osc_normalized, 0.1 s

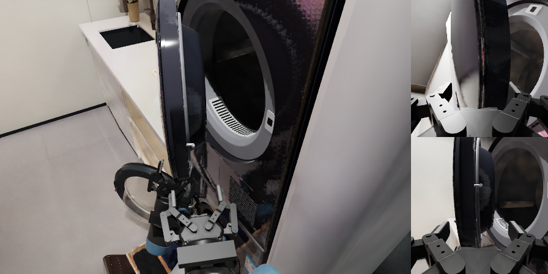R 177 210 1262, 78 60 18, 61 -79 -1, 85. L 326 372 1115, 49 -2 87, 44 -86 -27, 77. Camera -127 11 1735, 65 37 -66, 49 -87 -1

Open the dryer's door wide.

[-0.010, -0.022, -0.011, -0.005, 0.005, 0.000, -1.00, -0.018, 0.033, -0.006, -0.006, -0.020, -0.029, -0.67]
